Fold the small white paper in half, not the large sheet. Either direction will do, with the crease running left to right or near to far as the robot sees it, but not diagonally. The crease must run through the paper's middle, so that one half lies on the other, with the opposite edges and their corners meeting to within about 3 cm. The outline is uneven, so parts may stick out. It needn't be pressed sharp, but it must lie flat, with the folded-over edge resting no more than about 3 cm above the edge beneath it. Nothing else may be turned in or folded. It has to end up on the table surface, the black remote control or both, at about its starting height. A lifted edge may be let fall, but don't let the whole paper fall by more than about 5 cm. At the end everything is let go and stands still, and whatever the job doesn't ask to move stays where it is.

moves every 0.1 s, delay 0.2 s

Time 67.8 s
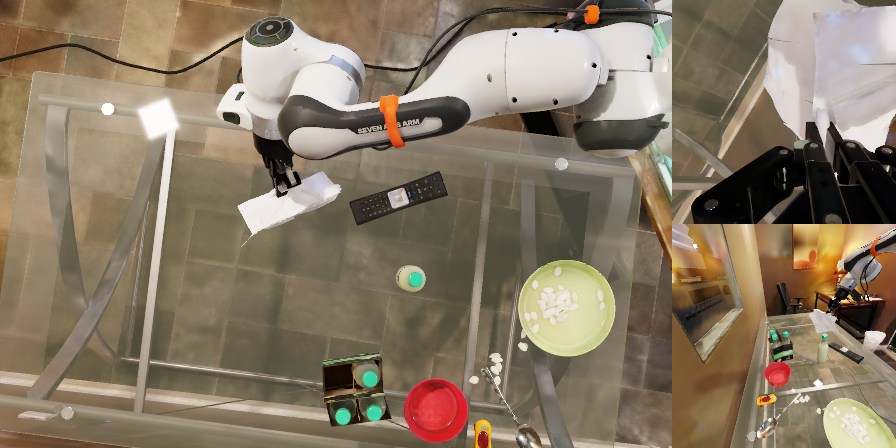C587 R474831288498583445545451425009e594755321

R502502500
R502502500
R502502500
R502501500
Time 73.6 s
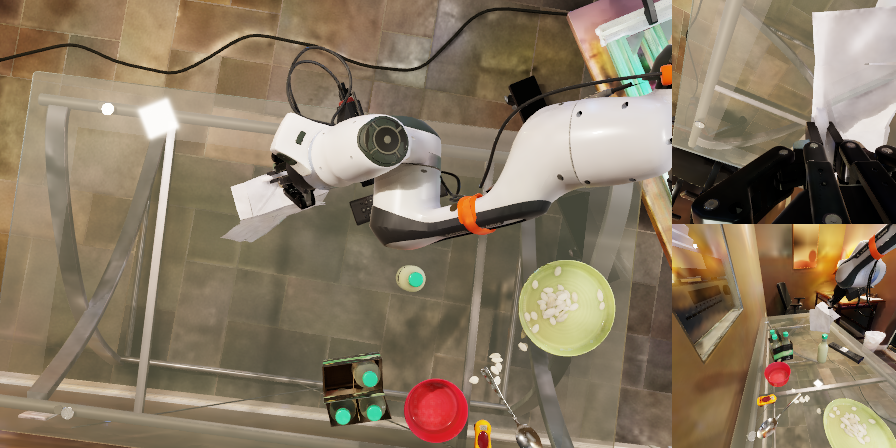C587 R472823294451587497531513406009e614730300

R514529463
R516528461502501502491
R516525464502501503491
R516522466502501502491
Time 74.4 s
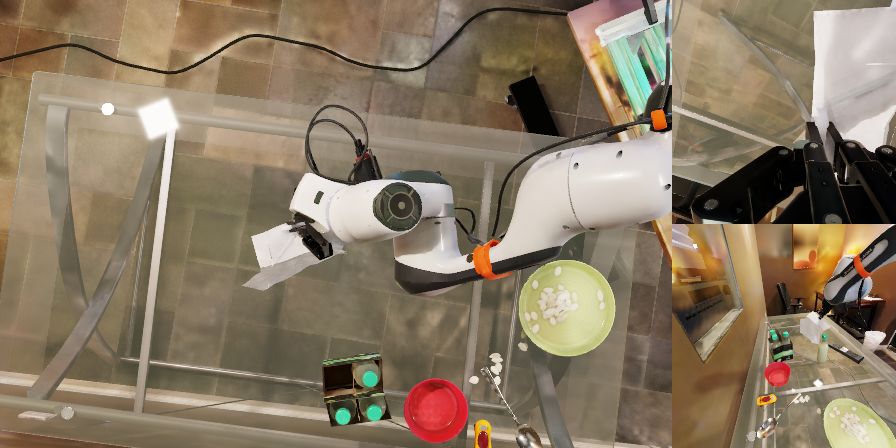C587 R480836272454589497531513406009e615734290

R508511488502501499491
R507510488501500498491
R507509488
R505508489501500498491
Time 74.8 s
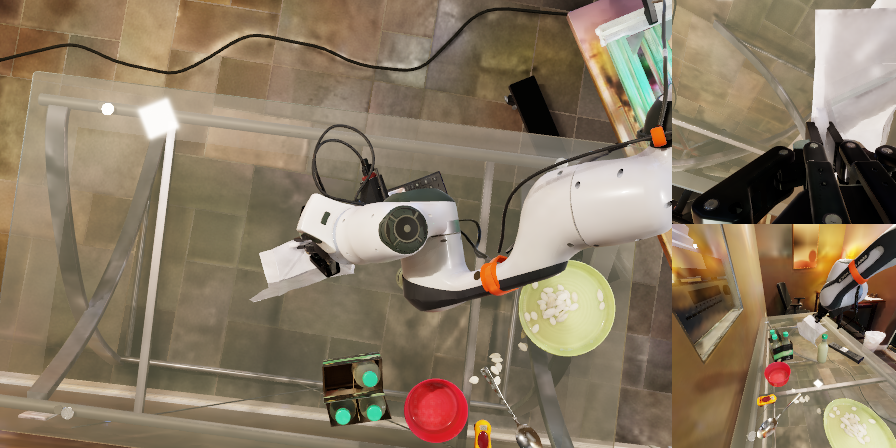C587 R483839266455589497532513406009e616735287

R504507490
R502507491
R502506491501500499491
R501507491
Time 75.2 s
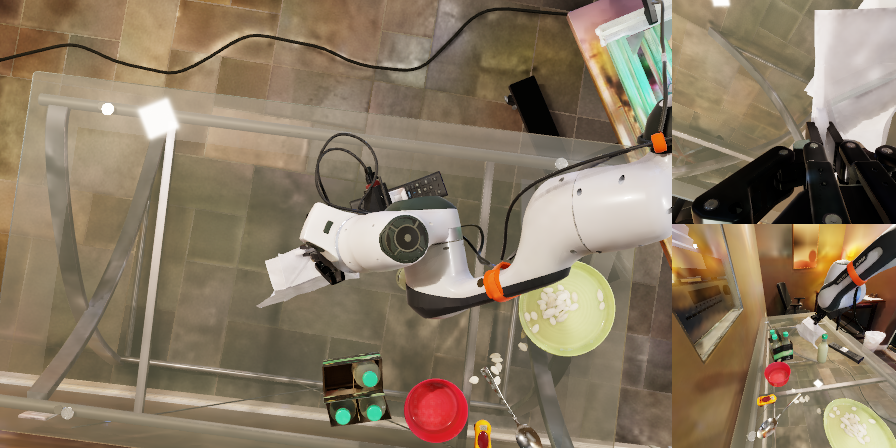C587 R485841263457590497532512406009e616735286

R501506492501500499491
R500505494
R499504496
R498503498
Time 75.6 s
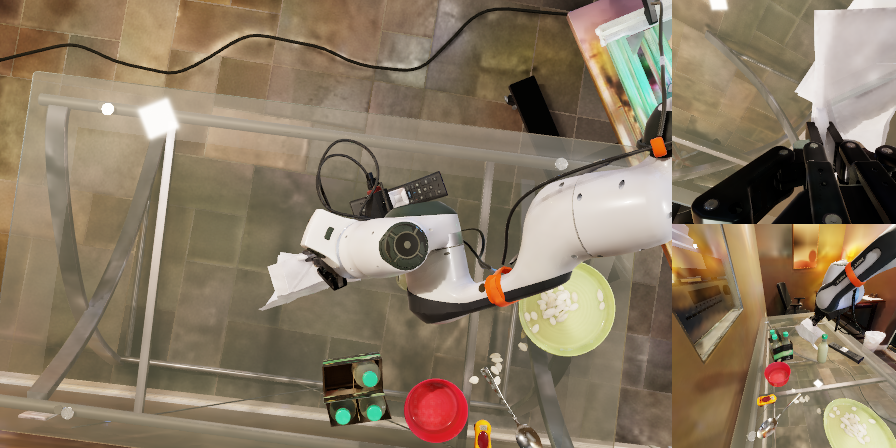C587 R486842261459591497533512406009e616736285

R498502498
R498502499
hold
hold
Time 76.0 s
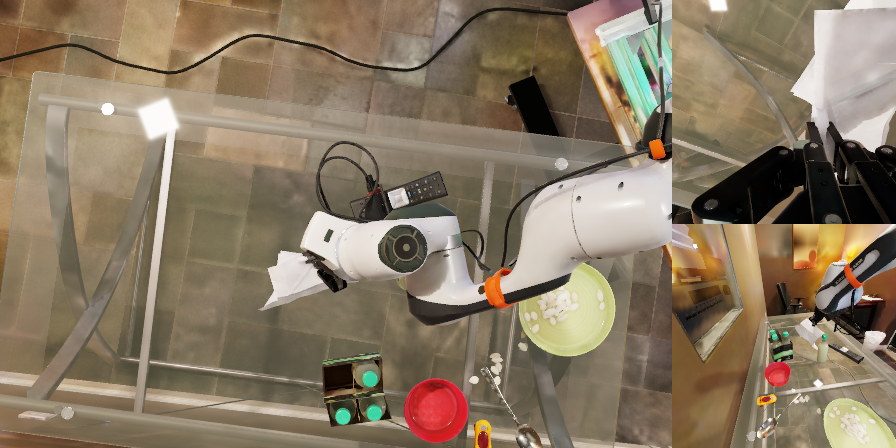C587 R486843260459591498533512406009e616737285

hold
hold
hold
hold
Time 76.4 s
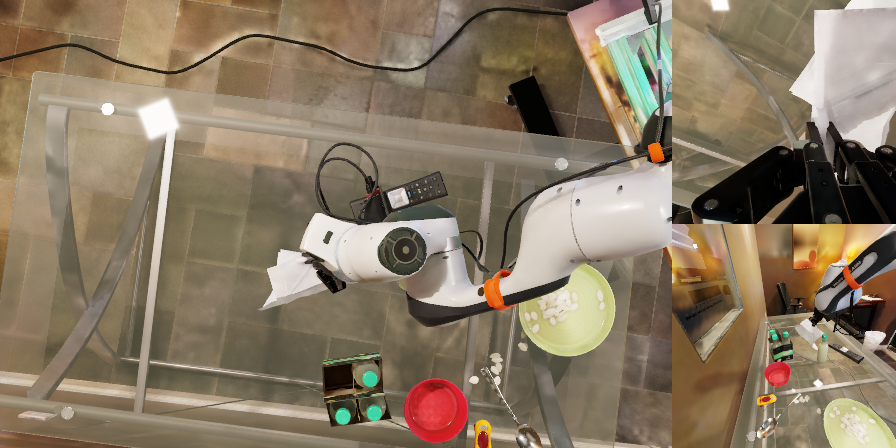C587 R486843260459591498532513406009e616737284

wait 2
R500509503502500497491
R499516505503501496491
R497520507504501496491
R496517505503501497491
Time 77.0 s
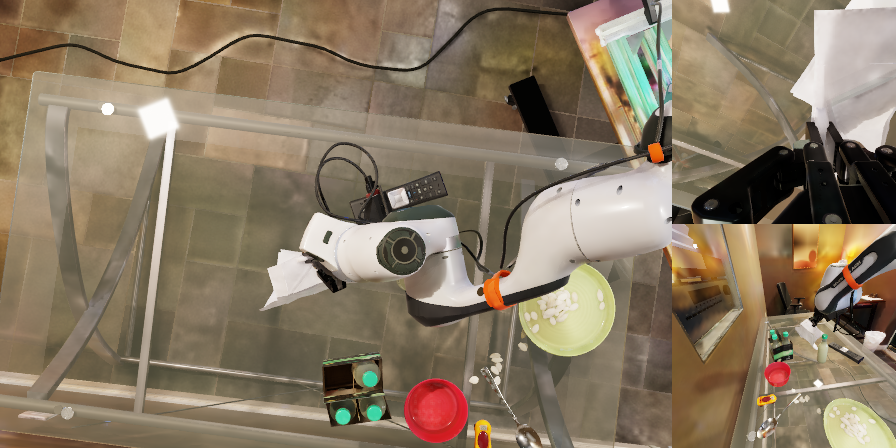C587 R486844260460592499533513406009e616738284

R494515506503500496491
R494512507502500495491
R493509508501500495491
R492508508501499495491
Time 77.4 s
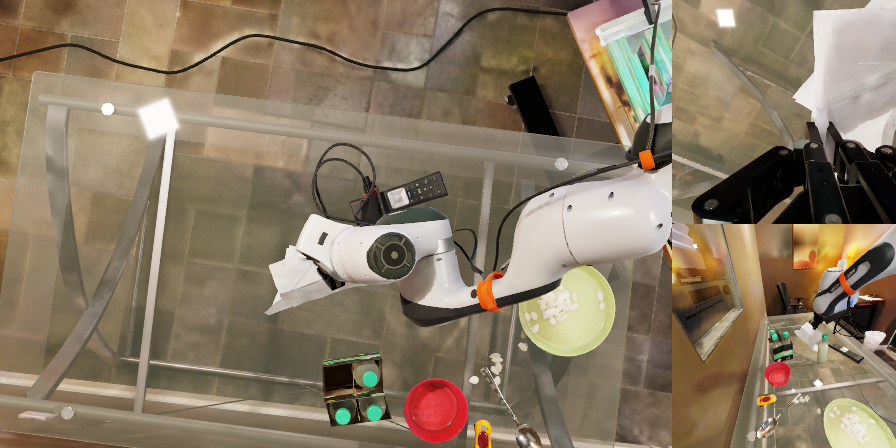C587 R486849262464593503532515407009e614741283

R493508508500499495491
R494508506500498495491
R494509505500498495491
R495507502499497496491
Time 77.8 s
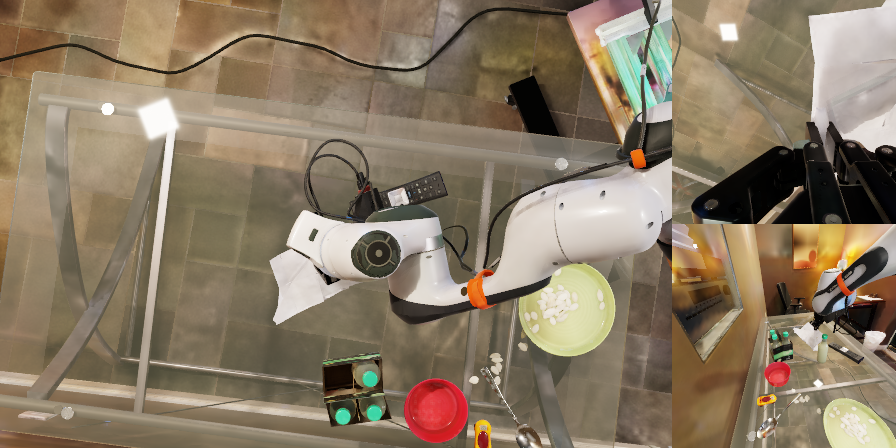C587 R485851265469595505532515406009e612744283

R495505500499497498491
R496503498499497499491
R498502497499497499491
R498502497499497499491
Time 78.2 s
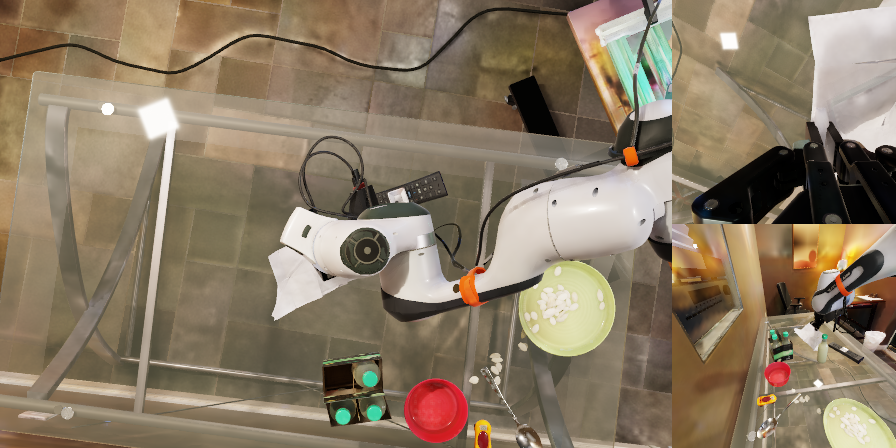C587 R484853266472596506532515406009e610745284

R499502498499497499491
R498501499
hold
hold
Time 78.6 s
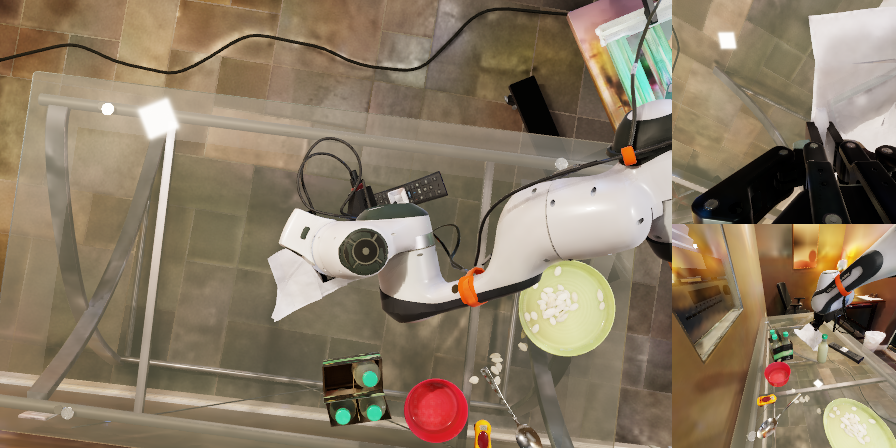C587 R484853266472596505533514407009e610746284

hold
hold
hold
hold
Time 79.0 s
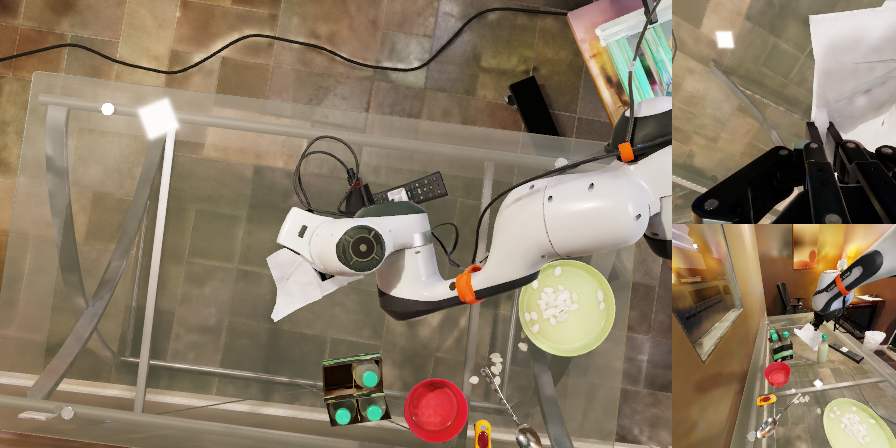C587 R483853266473596504535514407009e609746285

hold
hold
R501514500497499494491
R502525499495499489491
R500525499495499490491
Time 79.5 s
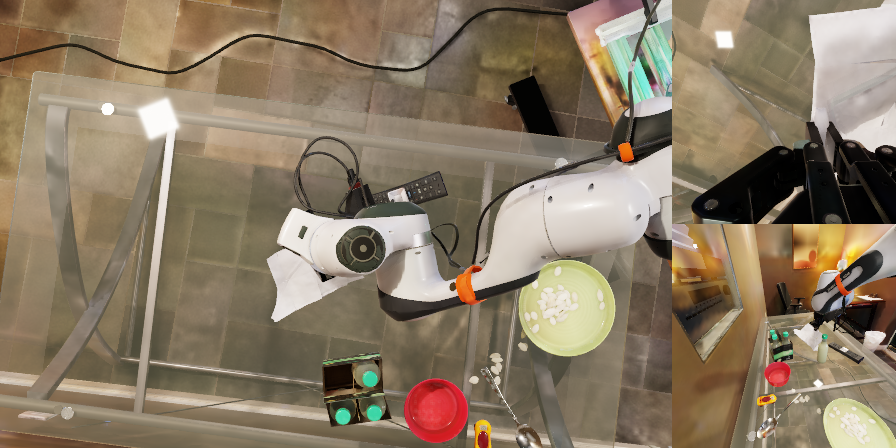C587 R484853265473596504535513407009e608747285

R495525500494499491491
R495524497493499493491
R496522494493499493491
R496519493493500494491
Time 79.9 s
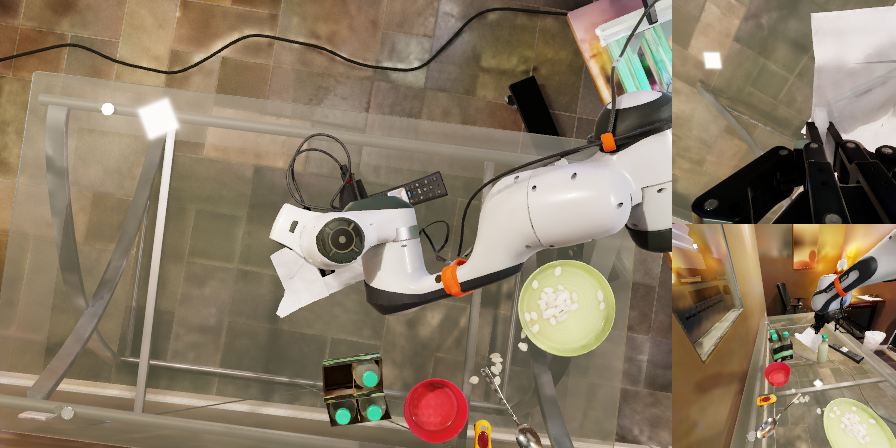C587 R485860267484599501537507407009e604751288

R496515493494500496491
R496512493495500498491
R497511493495500498491
R498511493495500498491
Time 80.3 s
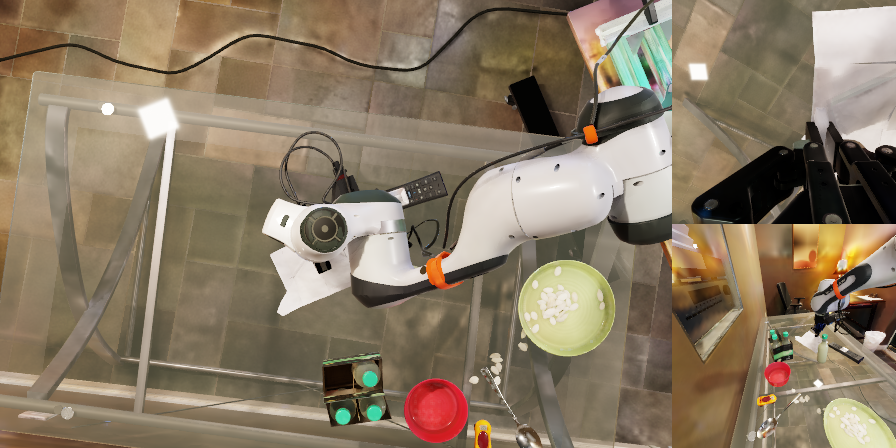C587 R485866268490599498538502408009e601756291

R498511494495500499491
R498510495495500499491
R498507494496500499491
R498504494496501500491
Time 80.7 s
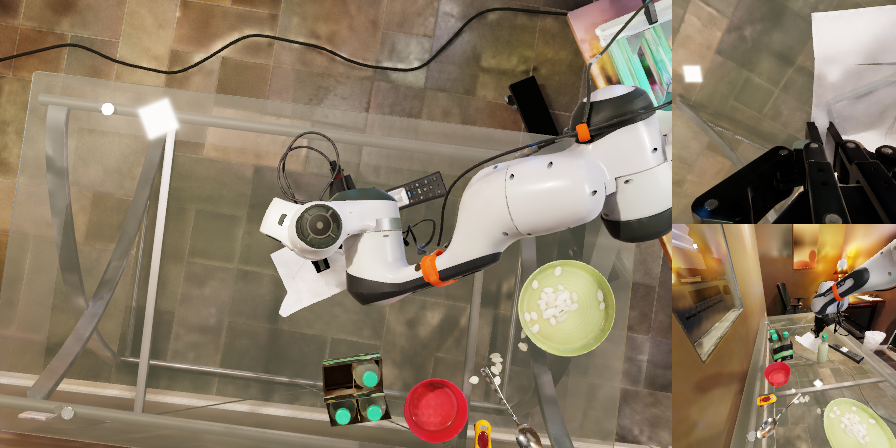C587 R484869268491600496539500408009e599759292

R499502493497501500491
R499501493497501500491
R499501493497501500491
R500501494497501500491
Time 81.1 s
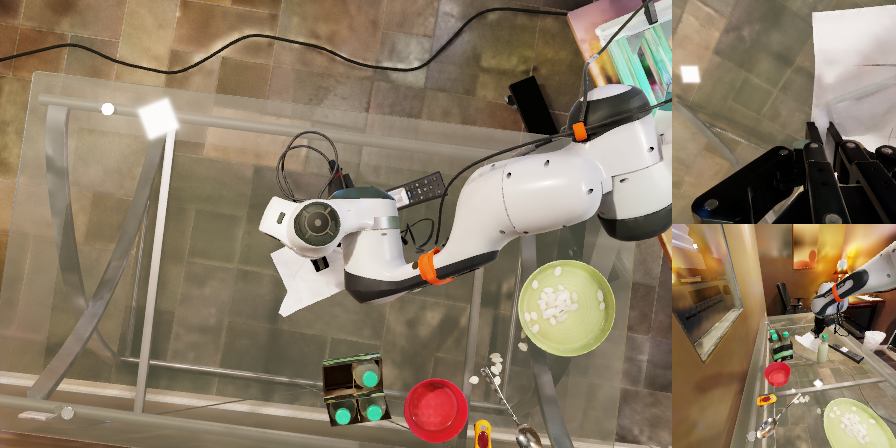C587 R484870268492600495539499408009e599760292

R500502495
R500501497
hold
hold
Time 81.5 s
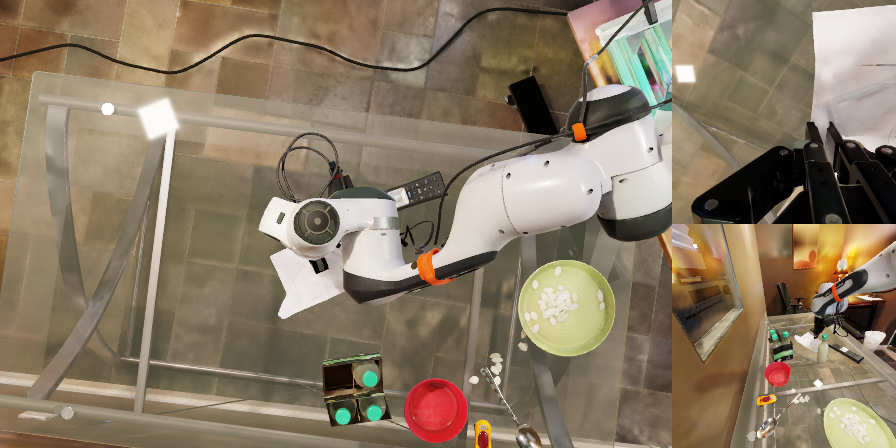C587 R484870266492599493538497408009e599760292

hold
hold
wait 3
R500500501500500500526
R500500501500500500526
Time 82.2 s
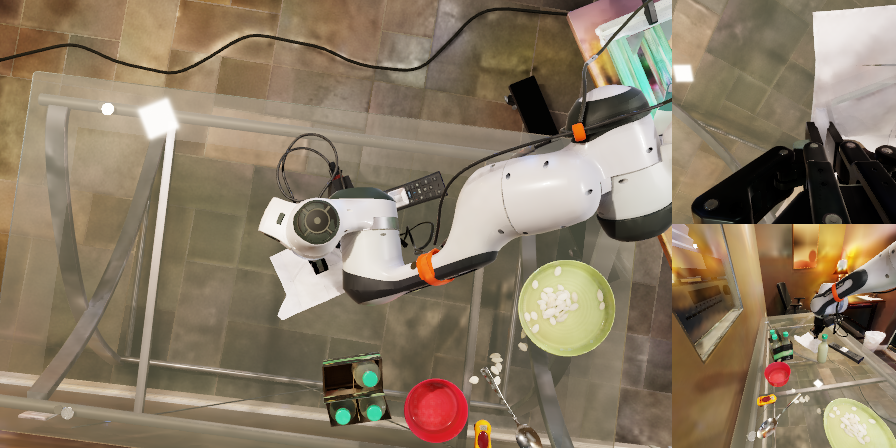C587 R484870266492599493538496408009e599760292

R500500501500500500525
R500500501500500500515
R500500501500500500506
hold
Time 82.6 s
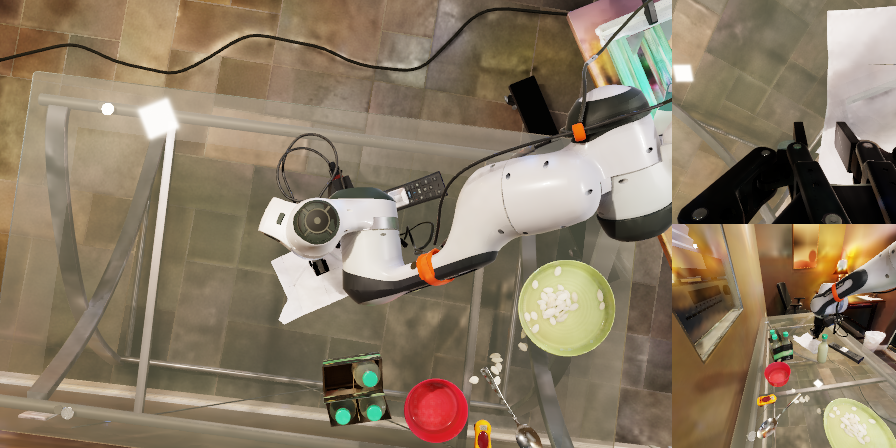C587 R484870266492599493538496408032e599760292

hold
hold
hold
hold
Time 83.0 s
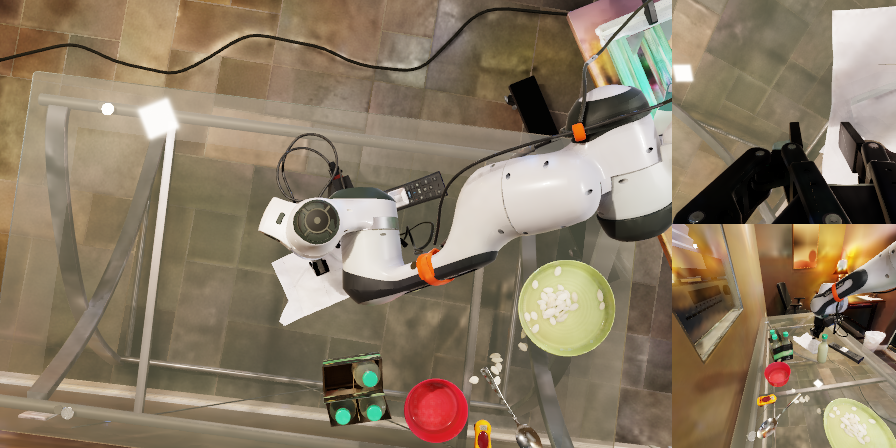C587 R484870266492599493538496408034e599760292

hold
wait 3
R500482502
R500464504
R499450516
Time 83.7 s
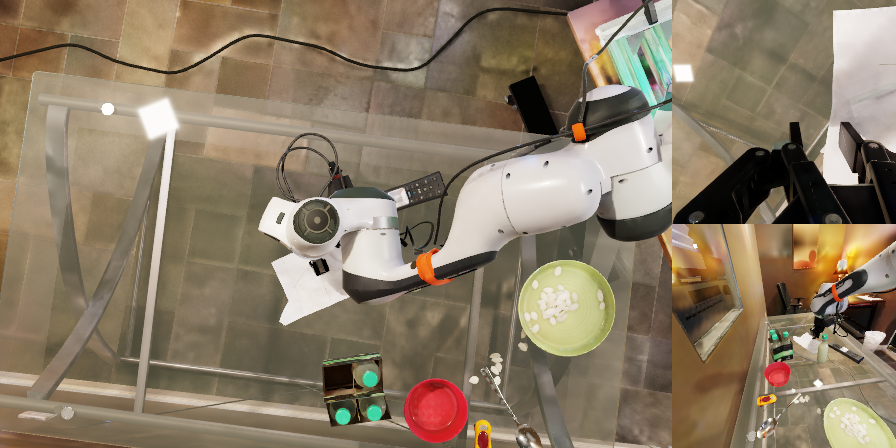C587 R484870266492599493538496408034e599760292

R500442528
R500442544
R502447556
R503453563
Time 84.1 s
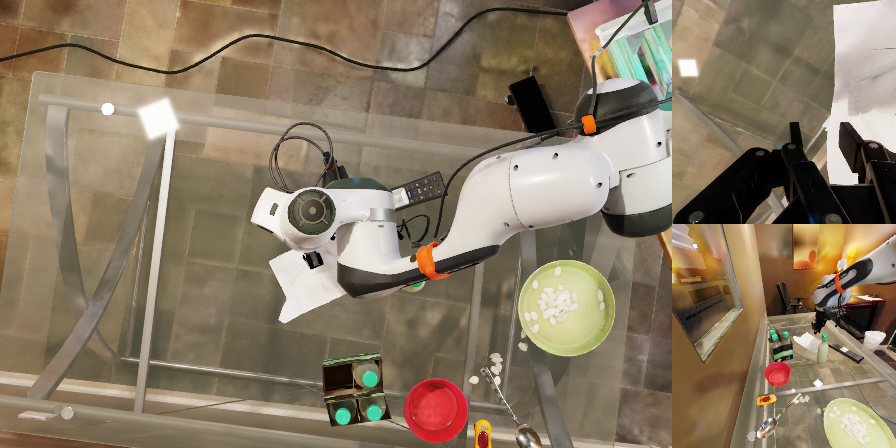C587 R480859271490599493538497408034e599756294

R505456565
R508469544
R511481522
R513492505
